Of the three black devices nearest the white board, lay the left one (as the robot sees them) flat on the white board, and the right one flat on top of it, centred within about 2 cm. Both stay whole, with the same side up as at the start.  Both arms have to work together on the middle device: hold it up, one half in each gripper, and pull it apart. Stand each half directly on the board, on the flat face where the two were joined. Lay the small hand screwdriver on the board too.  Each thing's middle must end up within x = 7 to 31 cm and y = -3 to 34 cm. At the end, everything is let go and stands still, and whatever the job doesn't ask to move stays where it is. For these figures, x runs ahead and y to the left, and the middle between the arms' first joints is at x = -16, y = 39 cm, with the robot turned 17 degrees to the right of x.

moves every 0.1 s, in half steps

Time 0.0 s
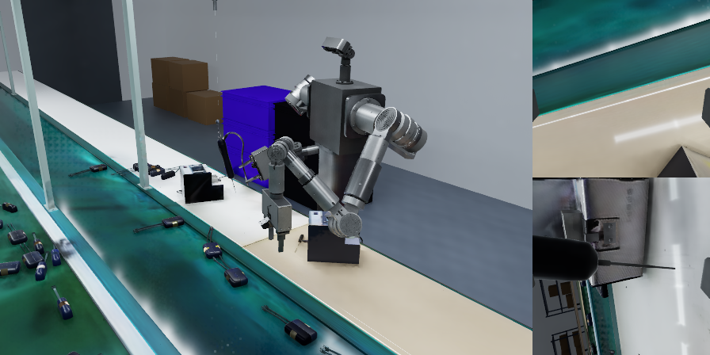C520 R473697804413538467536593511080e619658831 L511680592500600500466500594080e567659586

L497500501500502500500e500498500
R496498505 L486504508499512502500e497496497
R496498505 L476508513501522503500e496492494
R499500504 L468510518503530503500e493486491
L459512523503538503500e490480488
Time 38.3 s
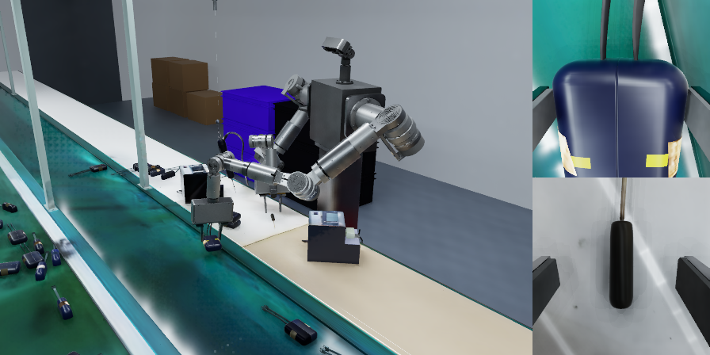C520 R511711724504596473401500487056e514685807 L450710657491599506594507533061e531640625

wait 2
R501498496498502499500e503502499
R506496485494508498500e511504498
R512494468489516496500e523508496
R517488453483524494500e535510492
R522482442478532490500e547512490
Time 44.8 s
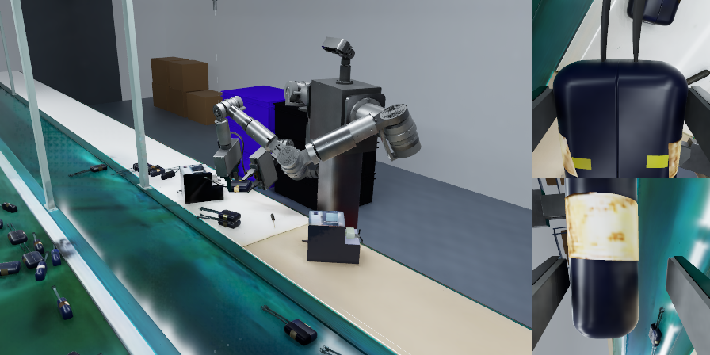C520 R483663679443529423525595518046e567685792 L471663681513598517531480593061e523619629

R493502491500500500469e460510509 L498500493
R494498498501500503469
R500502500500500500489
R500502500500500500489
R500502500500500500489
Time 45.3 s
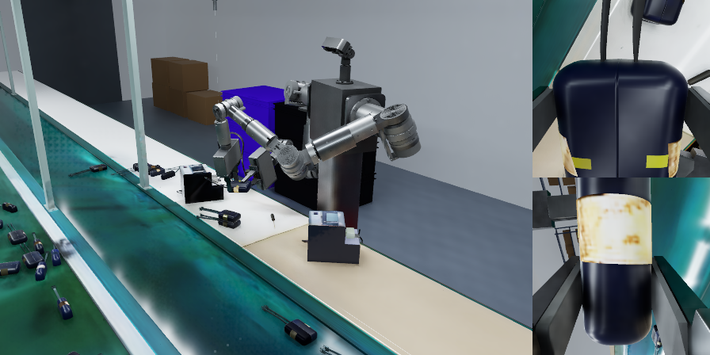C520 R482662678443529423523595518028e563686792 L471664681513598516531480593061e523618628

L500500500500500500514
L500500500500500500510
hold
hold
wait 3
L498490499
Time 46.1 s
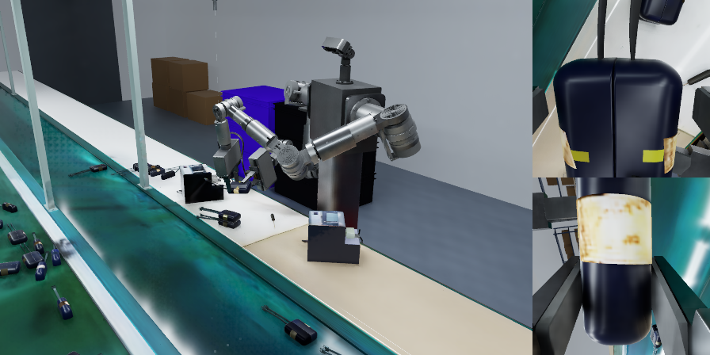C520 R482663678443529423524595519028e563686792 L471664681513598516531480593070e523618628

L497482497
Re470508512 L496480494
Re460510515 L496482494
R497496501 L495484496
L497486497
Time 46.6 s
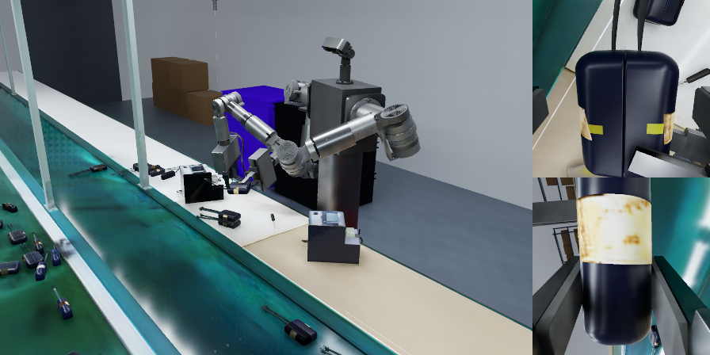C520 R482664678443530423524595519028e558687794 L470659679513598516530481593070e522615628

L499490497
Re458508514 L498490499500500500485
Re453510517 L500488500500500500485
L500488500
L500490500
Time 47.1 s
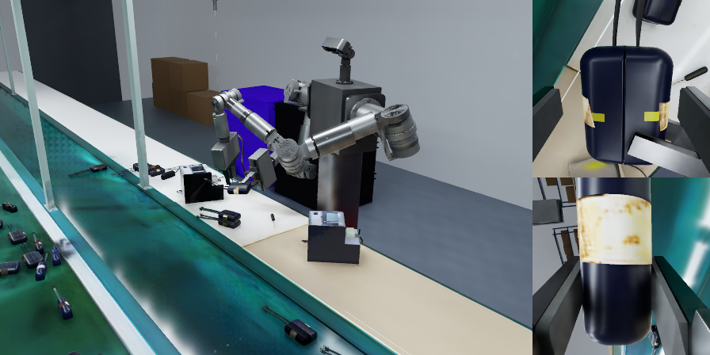C520 R482664679443530423524595519028e554688796 L470657679513598516530481593056e522613628

L500492500
Re464506512 L500492500
Re462506511 L500492500
L500494500
L500494500
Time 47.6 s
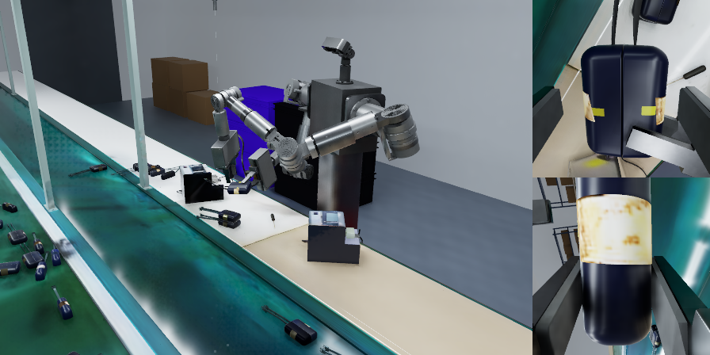C520 R482664678443530423524595519028e550689797 L470654678513598516531481593056e522611628

L500494500e498488495
Re469502508 L500494500e498488493
Re467502509 L499494497
L499496497
L500496500
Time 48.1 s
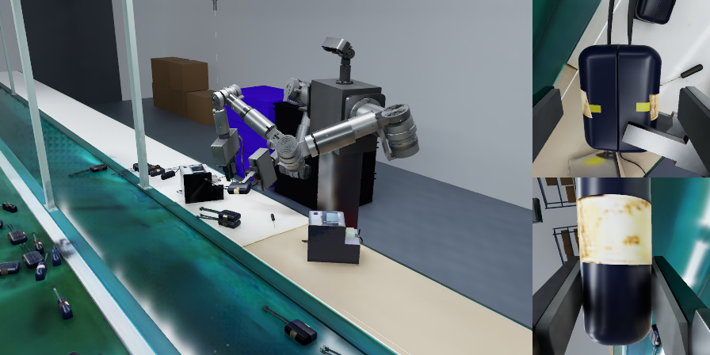C520 R482664678444530423524595519028e547689798 L470653679513598516531480593056e521610627

L500496500
L500496500
Re475502505 L500494500
Re472500507 L500494500
L500496500
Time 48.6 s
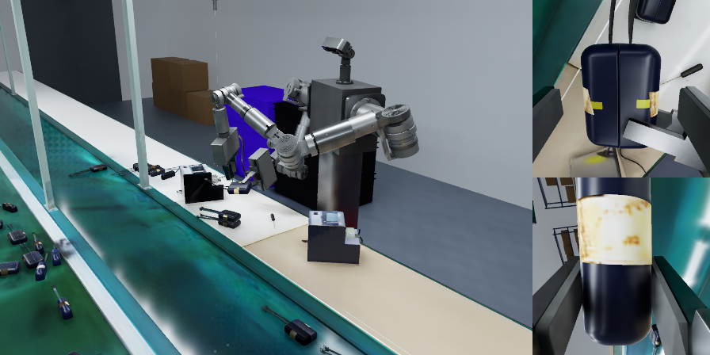C520 R482664678444530423524595519028e544689799 L470652678513598516531481593056e521609627

hold
hold
hold
hold
hold
hold
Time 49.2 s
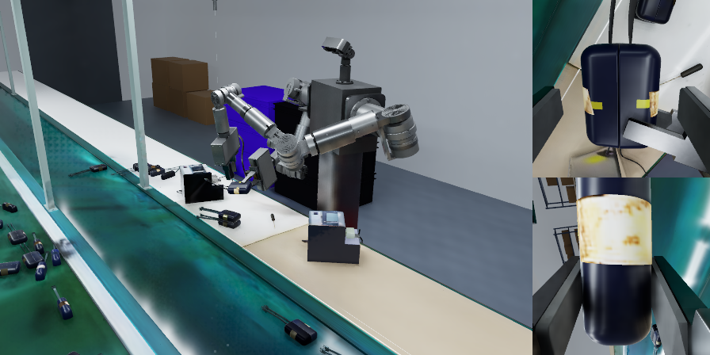C520 R482663678443529423524595519028e543689799 L470652678513598516531481593056e521609627

Le500500500
L499498497505498498500e501506498
L499498497513496494500e504514495
L500500496518494492500e505522493
L500502494523492489500e507528492
L501504492528490487500e508534490
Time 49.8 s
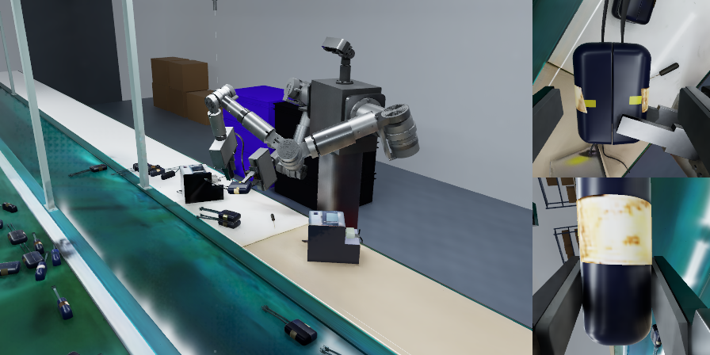C520 R482663678443529423524595519028e543689799 L470651678517594529526467591056e522612626

L500506487533488487500e510540489
L501508485537488486500e512544490
L504512484540488483500e515546493
L506516483543486482500e517550494
L509518482545484482500e521554495
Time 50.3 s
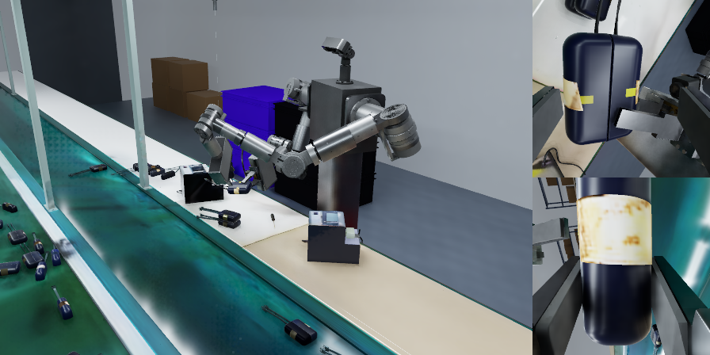C520 R482663678443529423524595519028e543689799 L471653673524572565507432573056e526625624

L510520478545484482500e522554498
L512522479547484483500e523552500
L514524480549484484500e525554501
L516526480548484486500e526552503
L516524480545482487500e528550506
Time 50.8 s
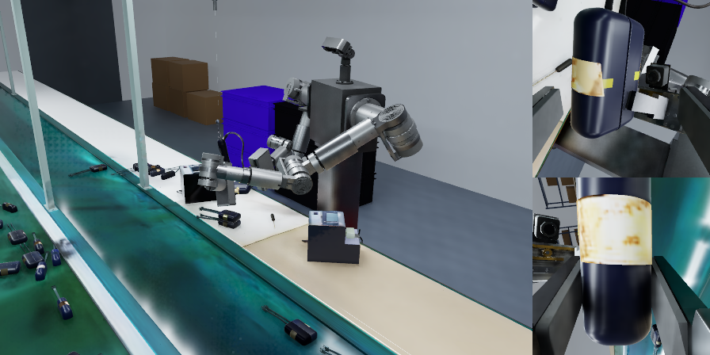C520 R482663678443529423524595519028e543689799 L474658668520533592488408536056e533639624

L518524481545482487500e527548508
L519524484545484489500e526542510
L516522485540484491500e524538509
L516520487534484494500e524536511
L516518487532486495500e522530510
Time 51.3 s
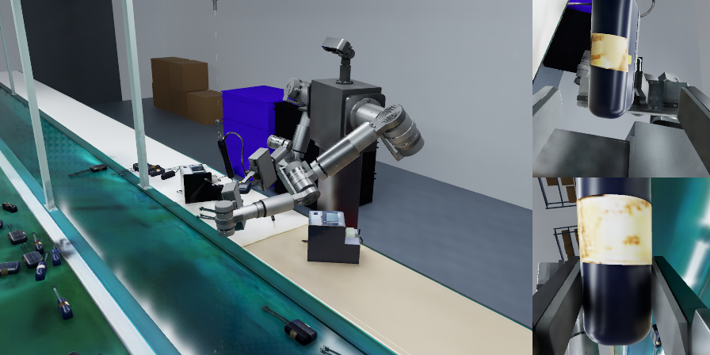C520 R482663678443529423524595519028e543689799 L479664663507496600478403497056e539649627

L512514490527488495500e516524508
L510510491521490495500e514520507
L508508495516492497500e511514506
L505506498509496499500e507508505
Le502502501
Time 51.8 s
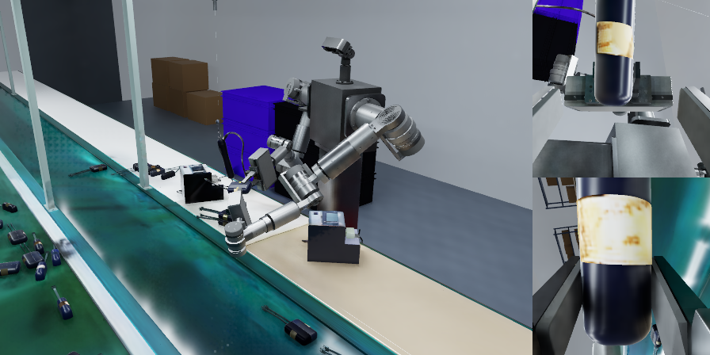C520 R482663678443529423524595519028e543689799 L481666661500481598476405481056e542653628

hold
hold
hold
hold
L500498511500500500490
L500498523500500500490
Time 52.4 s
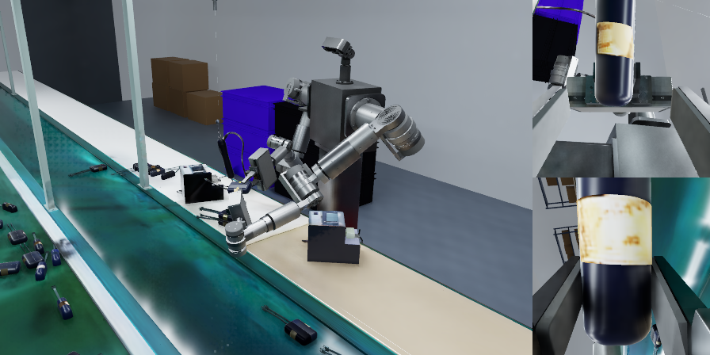C520 R482663678443529423524595519028e543689799 L481666662500481598476405482048e542653629

L500498530
L502496530
Re484500503 L502496530
Re482500504 L499498519e512516515
L500498517e514518509
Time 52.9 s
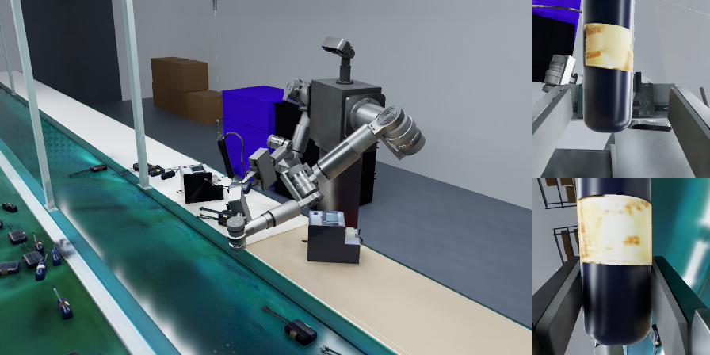C520 R482664678444530423524595519028e541689799 L481665669500480598476405481046e543655636

L503502520
L501498520
L501496520
L499498519
Re482500504 L500498517e515518506
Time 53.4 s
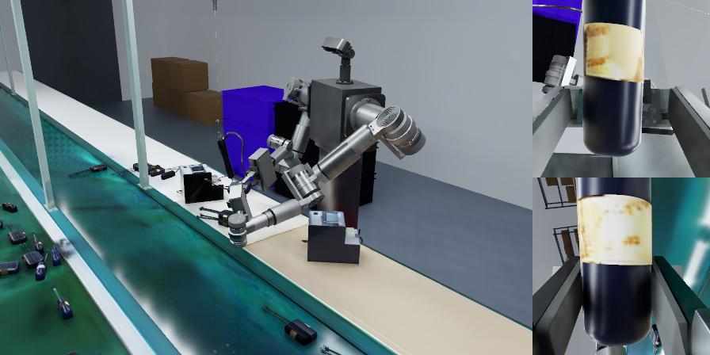C520 R482664678444530423524595519028e541689799 L481664673500481598476405481046e544657640

Re482500504 L501498513e518522502
L505506510
L502502505500500500469
L501500503500500500469
L499500502500500500489
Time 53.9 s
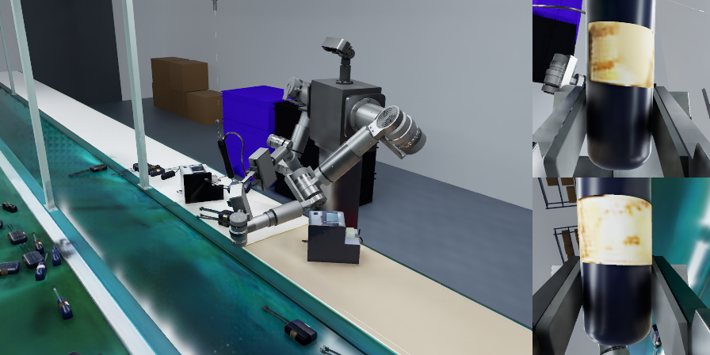C520 R482663678443529423524595519028e539689800 L481664675500481598476405481027e546659640

L500500500500500500489
L500500500500500500489
R501500503 L499500497
R504498508 L498500493
R504498508 L497502490e508510479
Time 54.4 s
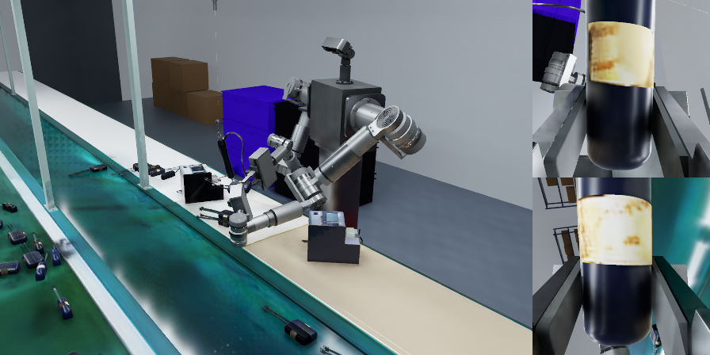C520 R482663679443529423524595518028e539689800 L481664675500480598476405481027e546660640

R504498508 L497502490e511512476
R504500508 L499508491
R502500507 L498504493
R502500505 L498502493
R502500505 L498502495
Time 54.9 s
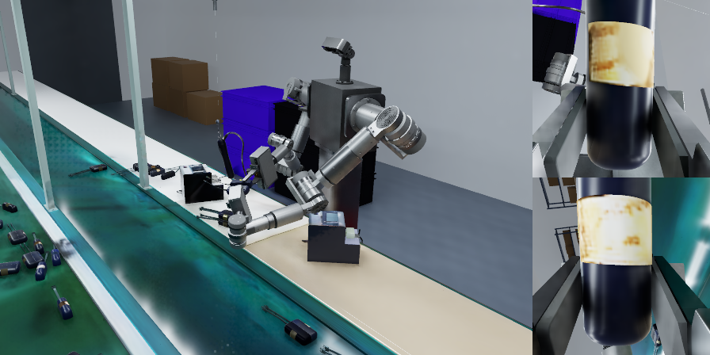C520 R483662681443529423524595518028e539690801 L480665673500481598476405481027e547661635

R502500505e490500505 L498500495e509510482
R502500505e490500505 L498500495e512512479
R500498504 L503508492
R502498505 L500504494
R502500505 L498502495
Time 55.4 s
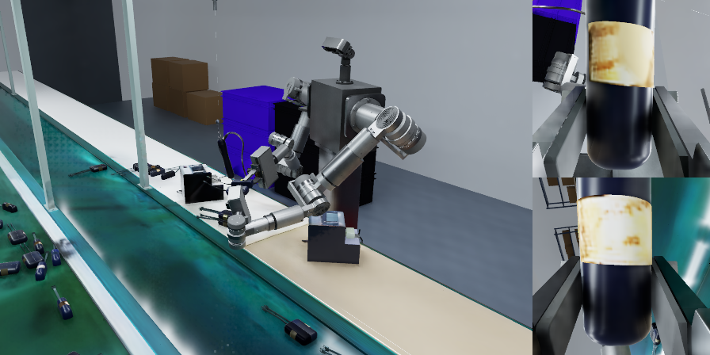C520 R484662682443529423524595518028e538690803 L480665672500481598476405481027e548662632

R502500505 L498502495
R502500505 L498500495e509508482
R503500503 L498500495e510510480
R502500505 L502508494
R500500504 L500504496
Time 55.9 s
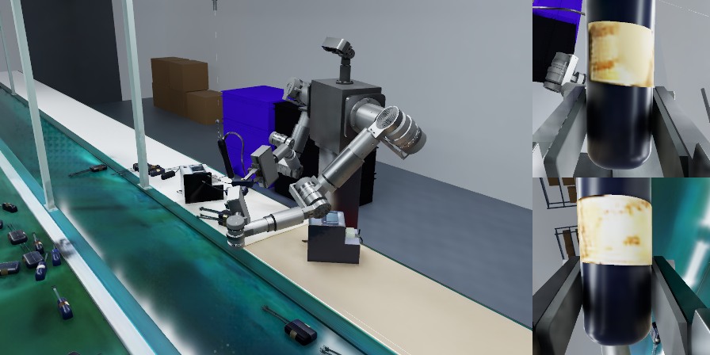C520 R484662683443529423524595518028e538690803 L479665671500481598476405481027e549662628

hold
hold
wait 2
R494506504504502500490e501500496
R477522515515506501490e506498489
R457544531526512503490e511496481
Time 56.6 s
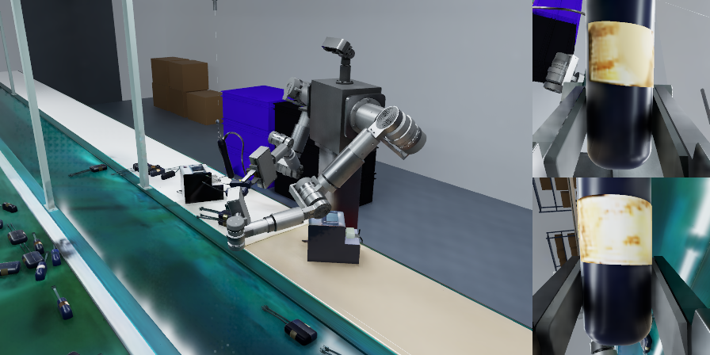C520 R480666686440535428523594526028e539690802 L479665671500481598476405481027e549662628

R445564550538516501490e516494470
R443578568550518497490e519490460
R449588586557520491490e522488453
R468592599559518484490e524486451
R492594608562514476490e527484450
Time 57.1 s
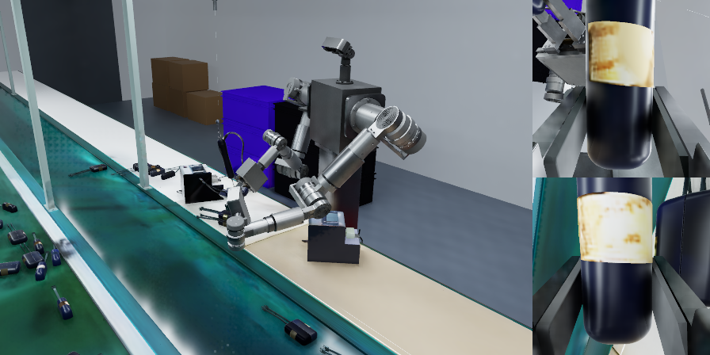C520 R468690710436569467536566566028e544687792 L479665671500481598476405481027e549662628

R517588611560510469490e527482450
R541576607554506463490e526482454
R560562597547504460490e526482458
R568548583540502461490e524482464
R566534563530502464490e520484469
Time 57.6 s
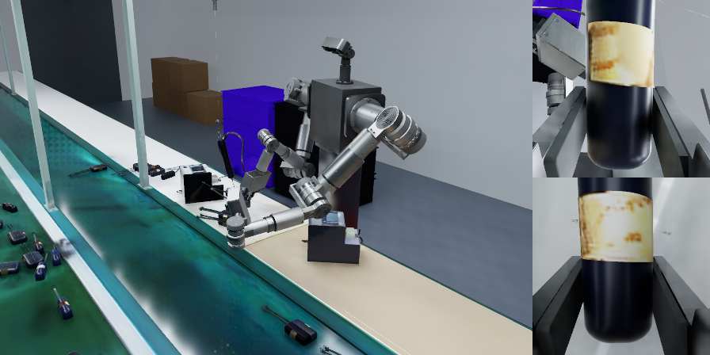C520 R481708738464593509553512584028e550682781 L479665671500481598476405481027e549662628

R555520542521502472490e513488477
R534508523511500483490e509492488
R512502507e506498496
hold
hold
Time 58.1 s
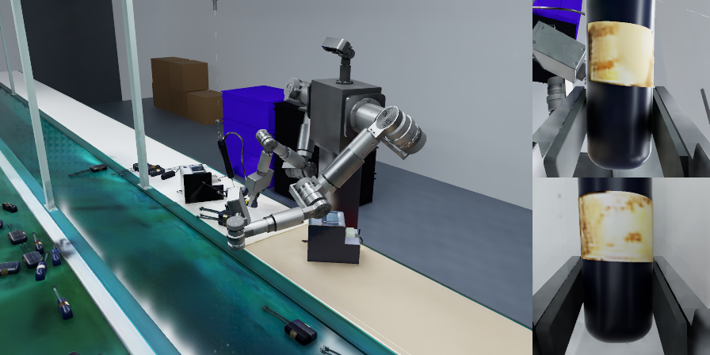C520 R487710742474595517554500584028e552681778 L479665671500481598476405481027e549662628

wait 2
L502500501497500503490e500502500
L500502504490502511490e498498495
L501508509482506521490e490490486
L502514511474510531490e486484480
L500516513466514541490e482478474
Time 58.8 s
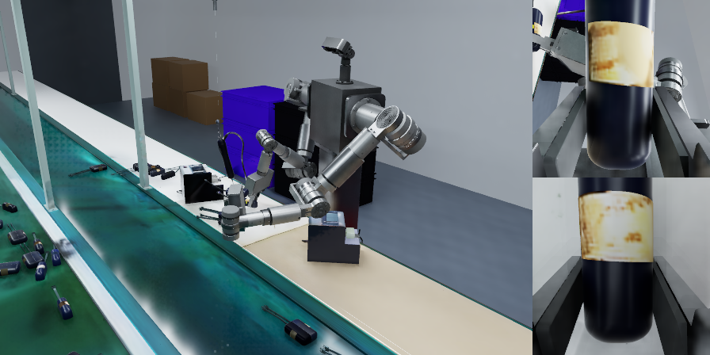C520 R487710742474595517554500584028e552681778 L479667672506493600490401494027e547660626

L500520511460520549490e479472471
L504524508458526555490e478468468
L506528502457532559490e478466468
L505534498456538561490e477464470
L505536491456542561490e477462470
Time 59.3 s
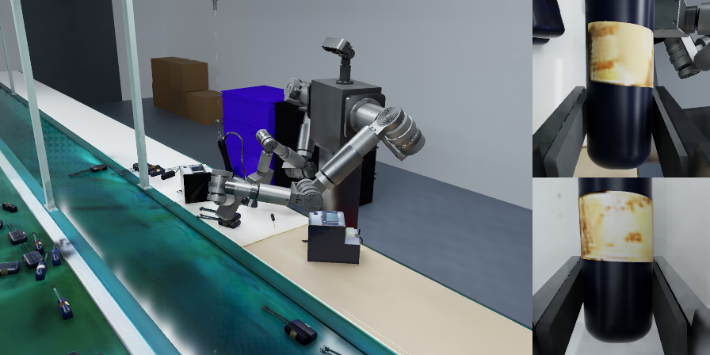C520 R487710742474595517554500584028e552681778 L480675674522539589546415525027e541651618

L506538485460548558490e479460471
L508540479461554554490e477458475
L507536475463554548490e480460478
L507534470468554541490e484464479
L505532468470550534490e485466482
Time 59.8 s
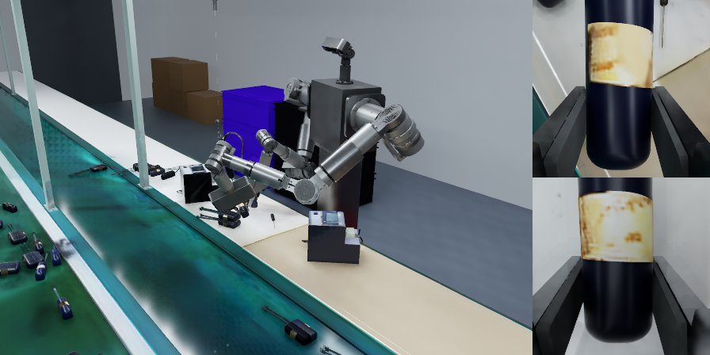C520 R487710742474595517554500584028e552681778 L482685669529578556590458512027e536641611

L504526472475546527490e488470485
L505522476480540520490e491476490
L503516480486528514490e495484492
L502508488493516508490e498492493
L501502496497506503490e499498497
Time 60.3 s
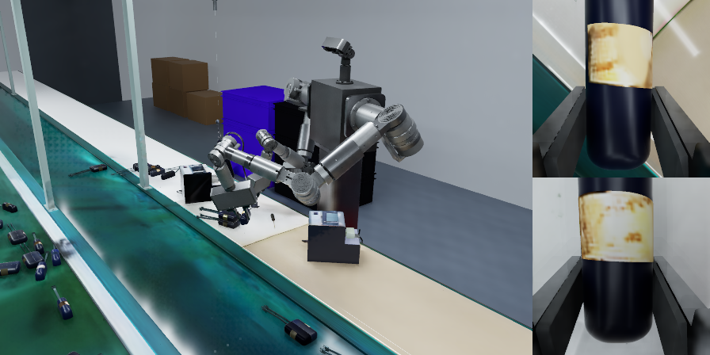C520 R487710742474595517554500584028e552681778 L483691663529590533596474488027e533635609

hold
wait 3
L500510513500508506490e499502504
L499538544500530517490e495504513
L501568577503552527490e493504525
L512582594504564529490e491506529
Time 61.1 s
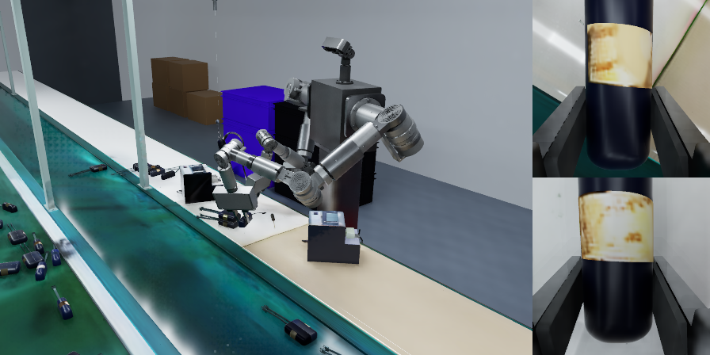C520 R487710742474595517554500584028e552681778 L481698672523593529593488466027e533636611

L522576585504560525490e493506530
L520552556503540514490e497506520
L509520521500514504490e499504508
L503504503
hold
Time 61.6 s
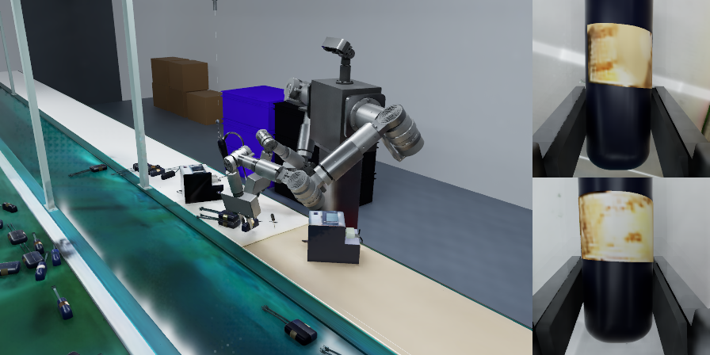C520 R487710742474595517554500584028e552681778 L485709684519595524580500439027e532637616

hold
hold
R500512500 L501512503
R500524500 L502524501
R501528503e475518533 L502528501e516540519
R501518503e461520537 L502518501e517546523
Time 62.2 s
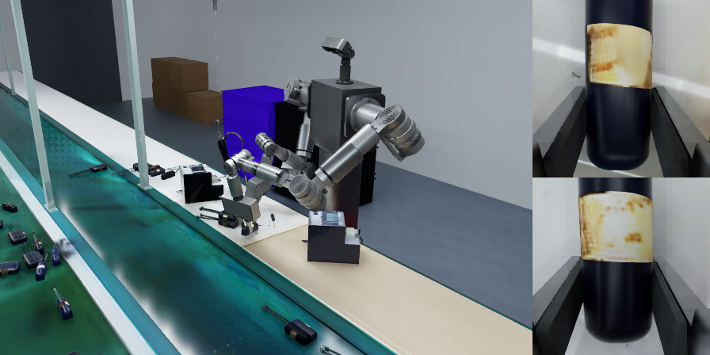C520 R489714741476596516554500584028e551682781 L484713683518596523580499440027e533640617

R491510507 L507514511
R494512504 L502514505
R499508502500500500521e481508516 L502508501500500500521
R502502501500500500521e482506515 L502502501500500500521e509518510
R495498502501500503507 L500500500500500500508e508516512
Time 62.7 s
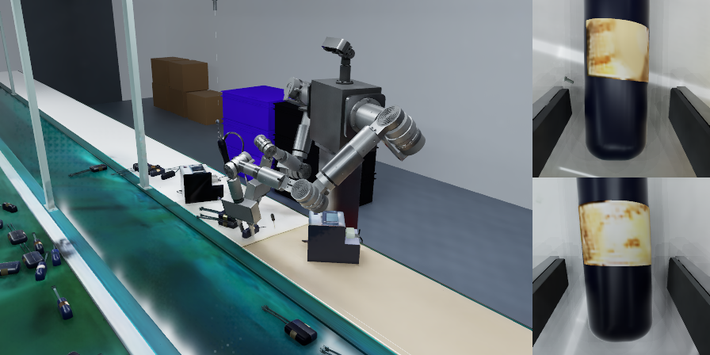C520 R487716742475595516554500584048e546684785 L485716684519595524580499440047e535645620

L502500507
hold
hold
R500488500 L500488500
R500476500 L500476500
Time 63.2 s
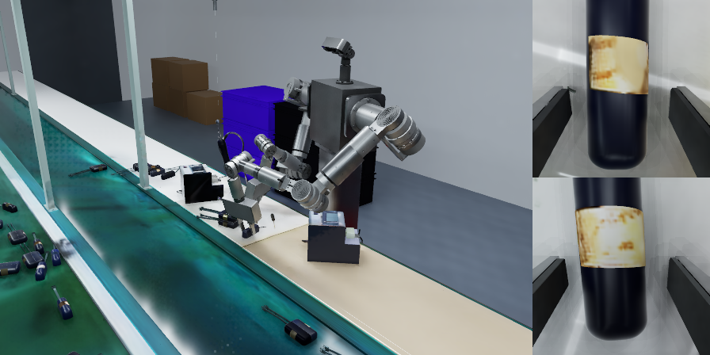C520 R487715743475595517554499584048e545684785 L485714684519595524580499440047e535646621

R498472499e465500502 L500474500e505514515
R496472499e458500504 L497472501e508518520
R491470501 L502472511
R496484500 L500484504
R499484497500500500532 L497484501502500501532
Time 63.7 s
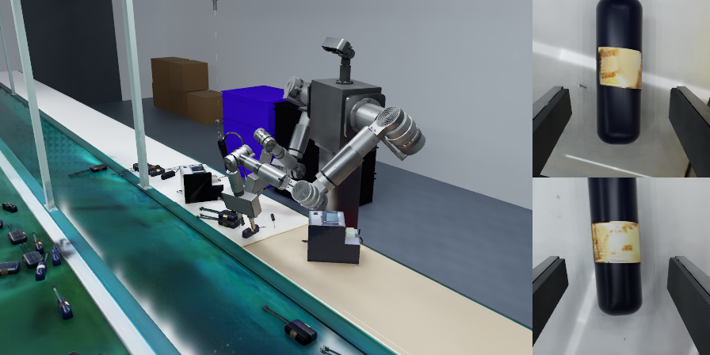C520 R487709743475595517554499584058e539683784 L485708685519595524580499439057e536647623

R501476498500500500532e474496497 L498474499500500500532e500504511
R500472496499498502512e472494496 L498470499500500500512e500502513
R496472499 L497470508
R499472497 L497472501
R499482497 L497480501
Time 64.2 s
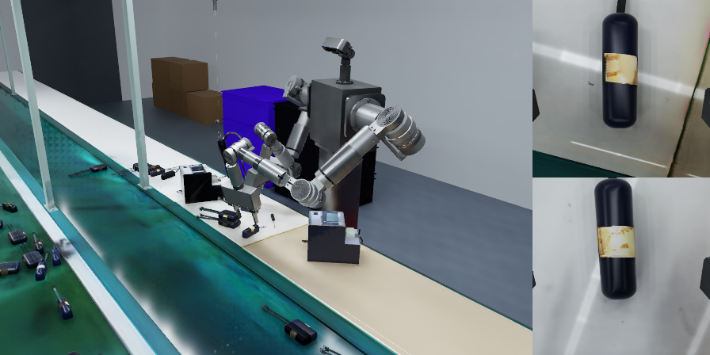C520 R487702742474595517553499584080e534682782 L485701684519595525580499439080e535646624

R499492497 L497492501
L500498500
hold
hold
hold
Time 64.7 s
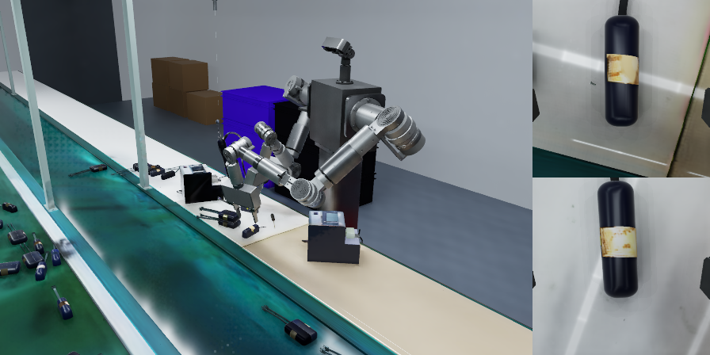C520 R487702742474595517553500585080e534682782 L485701685519595525580500439080e535646624

hold
hold
hold
hold
hold
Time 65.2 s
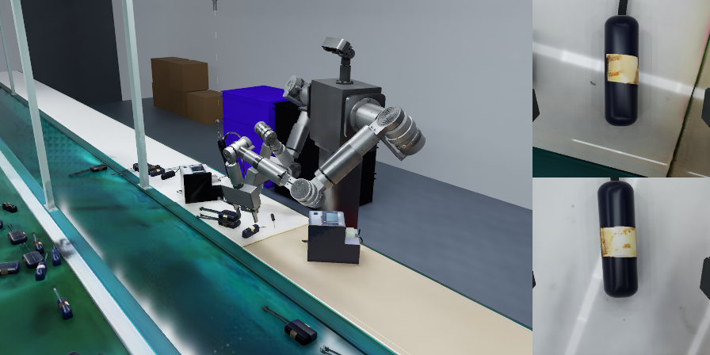C520 R487702742474595517553500585080e534682782 L485701684519595525580500439080e535646624

hold
hold
hold
hold
hold
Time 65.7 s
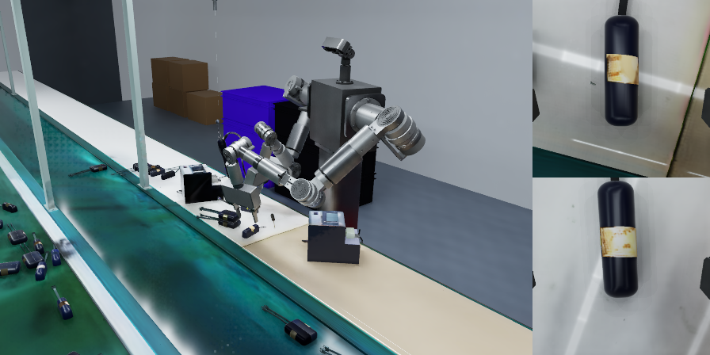C520 R487702742474595517553500585080e534682782 L485701684519595525580500439080e535646624

done
